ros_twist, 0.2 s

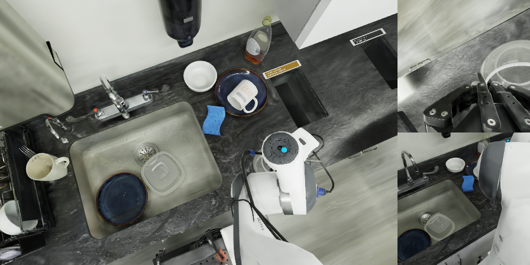R 357 -441 119, -11 -40 -91, 45 80 -40, 5. Camera 359 -116 884, 26 -10 -96, -36 -93 0

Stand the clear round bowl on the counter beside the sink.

twist: {linear: {x: -0.043, y: -0.085, z: -0.016}, angular: {x: 0.00, y: 0.00, z: 0.00}}
gripper: {position: 0.000}
